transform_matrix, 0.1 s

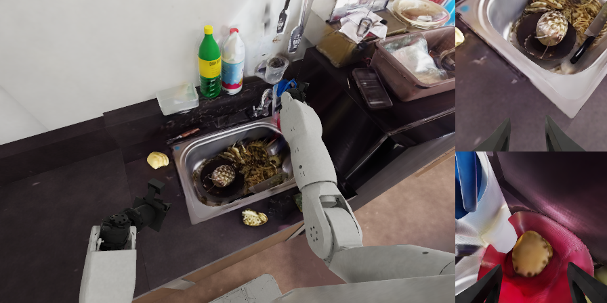R 670 -499 114, 35 -48 -80, -77 -64 4, 59. L 483 115 132, 41 -51 -75, -78 -63 0, 32. Base. Head -24 58. Camera 178 30 832, 49 -22 -84, -40 -92 0
right matrix: 0.530 -0.771 0.354 0.670 -0.604 -0.636 -0.480 -0.499 0.595 0.041 -0.803 0.114; gripper: 0.059
left matrix: 0.474 -0.777 0.414 0.483 -0.582 -0.630 -0.514 0.115 0.660 0.003 -0.751 0.132; gripper: 0.032
base: 0.000 0.000 0.000
head: -0.419 1.006

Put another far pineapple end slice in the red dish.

right matrix: 0.569 -0.696 0.439 0.656 -0.533 -0.718 -0.448 -0.465 0.627 0.021 -0.779 0.136
